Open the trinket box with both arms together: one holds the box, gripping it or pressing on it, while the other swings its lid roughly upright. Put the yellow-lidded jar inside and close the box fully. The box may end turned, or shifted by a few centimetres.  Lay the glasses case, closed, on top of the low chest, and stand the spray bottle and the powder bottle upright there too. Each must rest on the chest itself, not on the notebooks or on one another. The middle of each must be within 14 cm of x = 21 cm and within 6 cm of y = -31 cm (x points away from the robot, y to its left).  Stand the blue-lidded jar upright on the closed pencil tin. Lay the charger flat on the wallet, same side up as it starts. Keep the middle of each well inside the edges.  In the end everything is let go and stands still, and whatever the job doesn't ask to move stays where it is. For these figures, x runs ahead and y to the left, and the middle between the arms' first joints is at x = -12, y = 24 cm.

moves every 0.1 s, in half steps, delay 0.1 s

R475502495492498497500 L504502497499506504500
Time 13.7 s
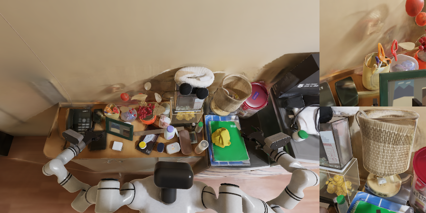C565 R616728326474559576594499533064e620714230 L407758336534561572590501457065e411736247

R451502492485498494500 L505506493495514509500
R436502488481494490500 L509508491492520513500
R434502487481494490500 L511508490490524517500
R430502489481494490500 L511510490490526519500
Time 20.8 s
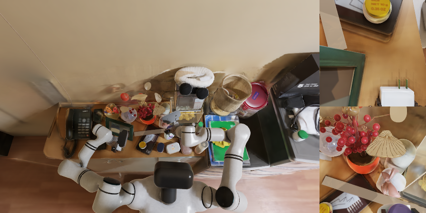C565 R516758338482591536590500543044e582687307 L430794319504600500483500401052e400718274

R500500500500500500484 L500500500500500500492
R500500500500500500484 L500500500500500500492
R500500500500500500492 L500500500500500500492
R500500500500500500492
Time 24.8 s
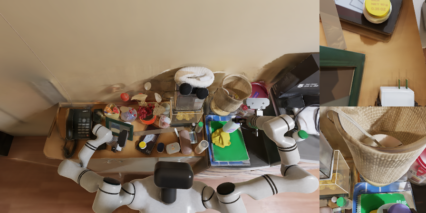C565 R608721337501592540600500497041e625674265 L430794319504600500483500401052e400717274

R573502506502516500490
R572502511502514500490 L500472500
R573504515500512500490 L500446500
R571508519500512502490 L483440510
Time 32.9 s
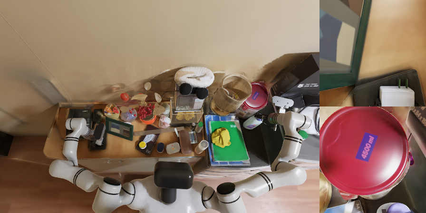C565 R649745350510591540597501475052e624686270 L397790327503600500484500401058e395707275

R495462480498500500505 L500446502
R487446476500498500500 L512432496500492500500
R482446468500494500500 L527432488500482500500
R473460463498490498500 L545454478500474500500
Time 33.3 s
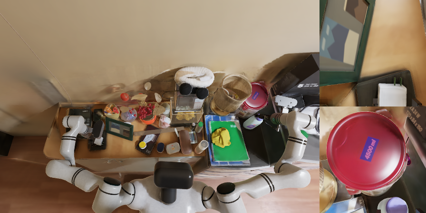C565 R647737347509591540597501476063e625682267 L399779327503600500489500401064e394704275

R465474462498488498500 L555476471500468500500
R455492464496484499500 L560490466500468498500
R453500464496482499500 L562494468500466498500
R449506466496480501500 L564494467498466500500
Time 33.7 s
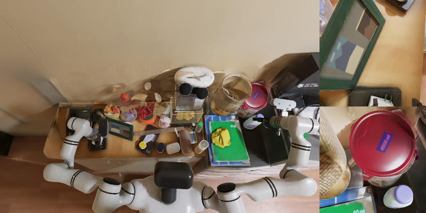C565 R639732340506591540599500486063e627680261 L410774322503600501514501401064e393704272

R451506466496480501500 L566492467498468500500
R451508466496480499500 L567492471500470498500
R449508466496482499500 L567492475500470498500
R449508466496482499500 L570494477500470500500
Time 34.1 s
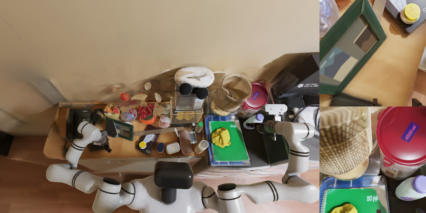C565 R629733334501592539600499500063e628681256 L423772315503600501539500408064e394707273

R449506466496480501500 L570494479500472500500
R449508466496480501500 L570494479500476500500e512492533
R449508466496480499500 L570494481500476500500e513484539
R447508467496480499500 L569494487500478500500
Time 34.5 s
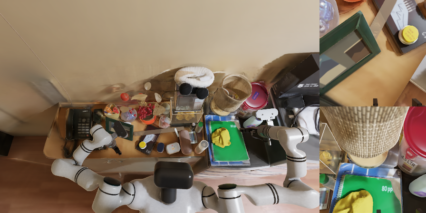C565 R618733328496593536599498515063e629682252 L437771311503600502559500419064e398709279

R447508467496480501500 L571494489502478500500
R449508466496482501500 L575496488500480500500
R449508466496482501500 L575496490500482500500e540484559
R447506469496480499500 L576496492500482498500e542474559
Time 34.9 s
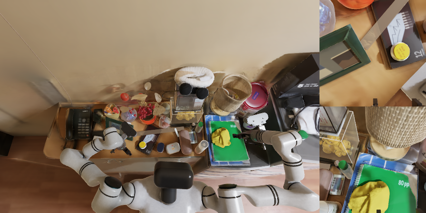C565 R608735321492594534596498528063e629683251 L451771308502600502573500432064e405709289

R447506469496480499500 L572494495502482500500
R447504469496480501500 L574494492502482500500
R447506469496480501500 L576494492502484500500
R447506469496480501500 L574496492500482500500e567480550
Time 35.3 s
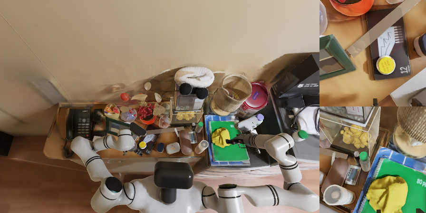C565 R597736315488595530591499541063e629683251 L465770306502600503583500444064e416707300

R447506469498480498500 L576496492500482500500e569474547
R447504469498480498500 L576494492502482500500
R448504471498478500500 L575496490500482500500
R470502484498488500500 L546498494500490500500
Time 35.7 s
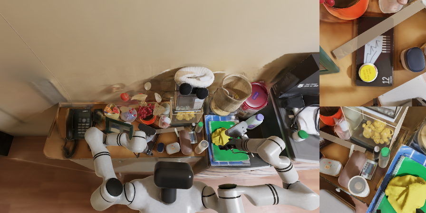C565 R586737309484595526584499554063e629683252 L480769305501600503591500458064e429704308

R472502486498490500500 L538498495500492500500e538482515
R467504482498488498500 L540498495500486500500e540478515
R467504480498486498500 L548498494502488500500
R482500488500492500500 L527500494
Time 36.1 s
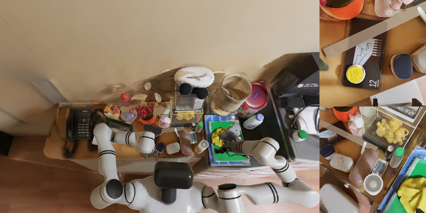C565 R580737305483596523580500560063e628682254 L488768304501600503594500467064e438702312

R487500490500494500500 L522500497500496500500
R485502490498494500500 L522498497500492500500
R483502490498494500500 L522498497
R487502492 L518500498500496500500e519486506
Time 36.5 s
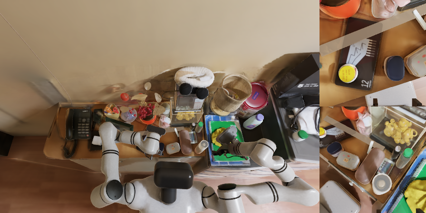C565 R577738303481596522577500564063e628682255 L493768303501600503596500471064e444701313

R489502491500496500500 L514500498e515484504
R491502493498494500500 L512498498500496500500
R491500495 L512500498
R491500495 L512500496500496502500
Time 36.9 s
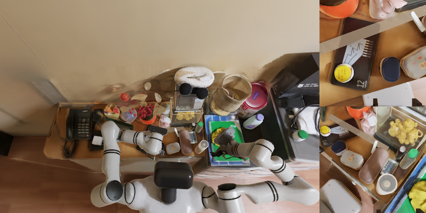C565 R575738302481596521575501566063e628681256 L496768303501600503597499474064e446699313

R491502495500496498500 L512500498
R494502497 L508500499
hold
hold
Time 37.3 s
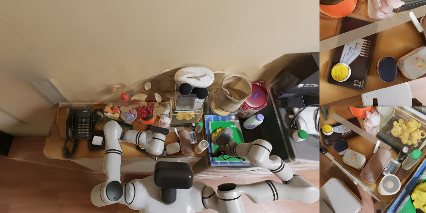C565 R573738302481596520574500568063e628680258 L498768302501600503597500476064e449699313

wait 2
R487510510 L504514516500500500492
R475520523 L508526531500500500492
R467526537 L511534541500498500491
R463528539 L513538541500498500495
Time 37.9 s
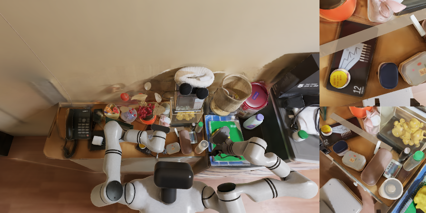C565 R570741304482596520574501567063e627680262 L499771307500600504597501475057e449700313

R475516525 L509524523
R482520518 L506526511
R486530516 L503534510
R484530514 L503538510
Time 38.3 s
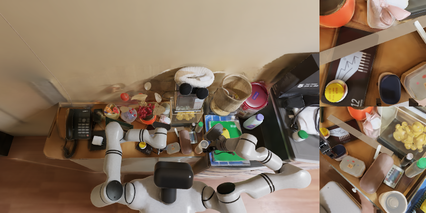C565 R566746309482596520574500567063e625683268 L500777312500600504597501476053e449703313

R489516510 L503522504
R493516505 L502516500
R495518505 L502518500
R494518503 L500520500
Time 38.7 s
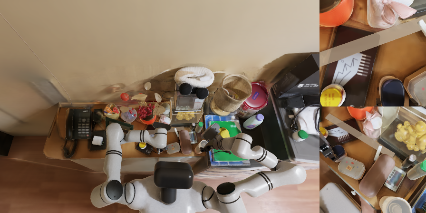C565 R564750311481596520574500568063e624686271 L501782313500600504597501476053e449705312

R496516503 L500516500
R496514503 L500514498
R496512503 L502514498
R496510503 L502512500
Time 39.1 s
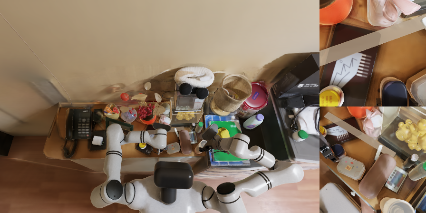C565 R564753311481596520574500568063e624688271 L501785313500600504597501476053e448707311

R496512503 L502512500
R498510502 L500510500
R498504500 L500506498
hold
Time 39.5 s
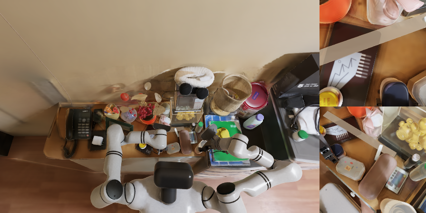C565 R563755312481596520574500568063e623690272 L501787313500600504597501476053e448708311

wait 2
R500500500500502500492 L502500500500500498492
R500500500500502500492 L502500500500502498492
R500500500500500500484 L500500500500500500484
R500502500500500500484 L500500500500500500484
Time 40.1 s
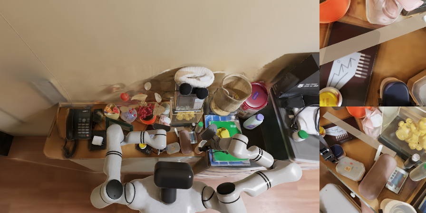C565 R563755312481596520574500567055e623690272 L501787313501600504597500476046e448708311

R500502500500500500484 L500500500500500500484
R502500500500500500484 L500500500500500500492
R502500500498500500484 L500500500500500500492
R502500500498500500492 L500500500500500500492
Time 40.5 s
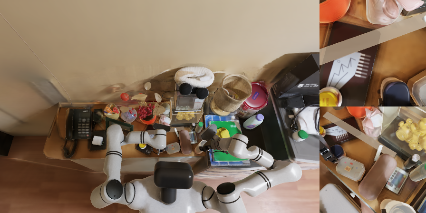C565 R563755312481596520574501567046e623690272 L501787313501600504597500476044e448708311

R500500500500500500492
R500474500500500500492
R500446500
R501426506
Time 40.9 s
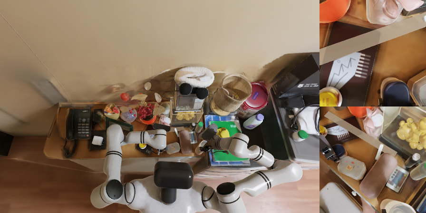C565 R563752311481596519574501567046e623688272 L501787313501600504597500476044e448708311

R501424504
R501438504
R501438504
R504430503
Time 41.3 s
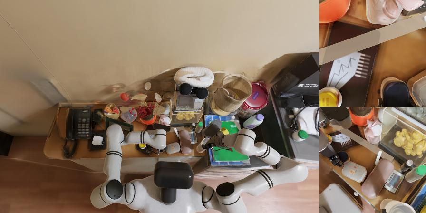C565 R563739311481596519574501567046e622679274 L501787313501600504597500476044e448708311

R503434506502502500490
R519442506502508500490
R535440505502514502490
R533456506502512500490
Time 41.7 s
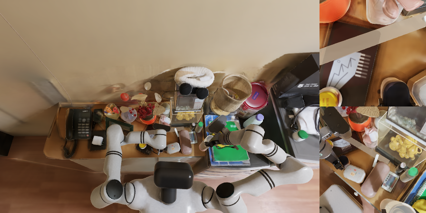C565 R566727312482596520576501565046e621672273 L501787313501600504597500476044e448708311

R541474507500516500490
R555480507500520500490
R570484509500526500490 L500472500
R572490509500526500490 L500444500
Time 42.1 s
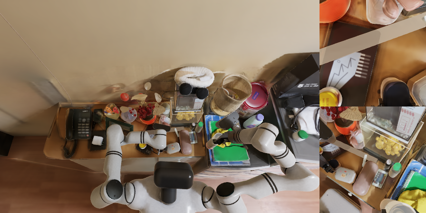C565 R576721313485596523584500555046e623669267 L501787312501600503597500476044e448708311

R572494509500526500490 L499432506500506500490
R570494509500526500490e508490457 L493434507500512500490
R570494511500526500490e507486459 L487450512500522500490
R570494513502526500490 L482466516500532500490
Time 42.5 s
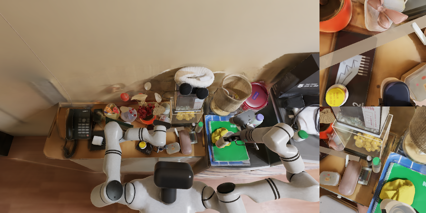C565 R590720315489596525592500539046e625669259 L500775313501600503595500469044e448701313

R570496513502526502490 L478482519500534500490
R569498515500524502490 L478490519500534500490
R569500515500524500490 L480496517500534500490
R569500517500524500490 L480496517500534500490
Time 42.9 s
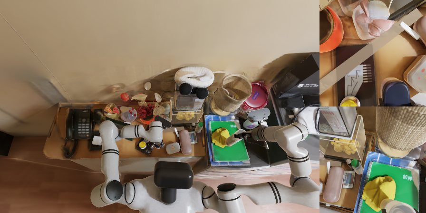C565 R604720317493596527598501522046e626668255 L496771317502600503584500445044e443698313

R569500519500524500490 L480498517500534500490e477506495
R567500521502522500490e497490494 L480500519500534498490e477508495
R566502524502522500490e498492498 L478502519500534500490
R568504523502522500490 L478500519500534500490
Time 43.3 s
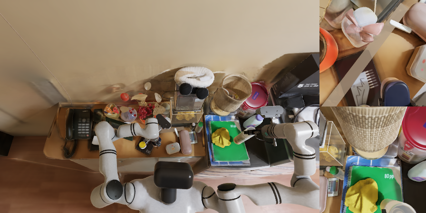C565 R618721320498596527600501506046e626668254 L492771320502600503566500425044e439698313

R566504526502520500490 L480498517500536500490
R564504526502520502490 L478500517498534500490
R562504526502520502490 L478500517498534500490
R562504528502522500490 L478500517500534498490
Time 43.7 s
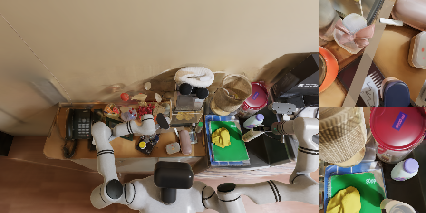C565 R634722325502596527599501489046e625668258 L487771325503600502540500408044e435697312

R562506528502520500490 L480502515500534498490
R562508528502520500490 L478502517500534500490
R554524525502518500490 L480506517500536500490
R546536524502514502490 L478510517500534500490
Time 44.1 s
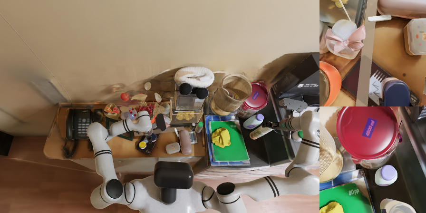C565 R645725329507596526597500475046e624669263 L484771328504600501517501401044e432696311

R528548514502508502490 L481520513498528500490
R513548508 L485524510498522500490
R504544503500502500490 L491524507500516500490
R504524503 L497514504500508500490e497516496
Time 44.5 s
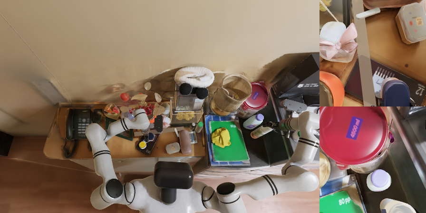C565 R650734331508596526595500470046e625673265 L481775330503600500497500400044e430697310

R501518504 L498516500
R500520502 L500520500
R500522502 L500522498
R500516502 L500518500
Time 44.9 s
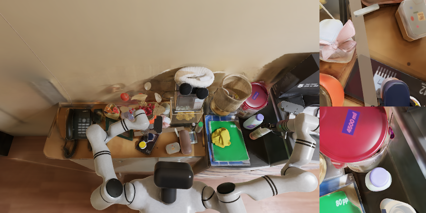C565 R651738331508596526595500470046e626676264 L480778331503600500494500400044e429700310

R501512504 L500516500500502500490
R500510502 L500514500
R501510504 L500514498
R501510504 L500514498
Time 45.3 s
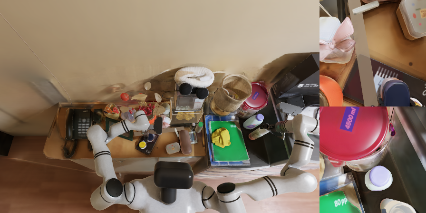C565 R651741331508596526595500470046e626678263 L480781331503600500494500400044e430702309

R501510504 L500512500
R500506502 L502508500
hold
hold
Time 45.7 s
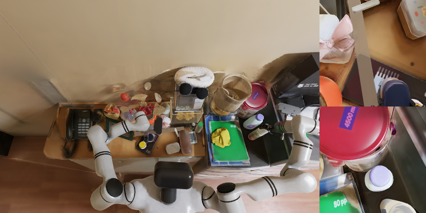C565 R651743331508596526595500470046e626678263 L480783331503600500494500400044e430703309

hold
hold
R500498500502500500519 L500500500500502500521
R500498500502500500519 L498498500500502500521
R499470492500500500515 L498478500500500500517
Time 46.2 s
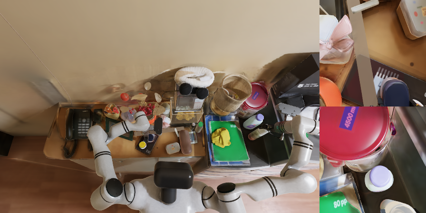C565 R651743331508596527595500470054e626678262 L480783331503600500493500400054e430703309

R496444486 L498460500
R485430482 L504456499501498496500
R475432479 L505462495501496494500
R480456485 L501476496
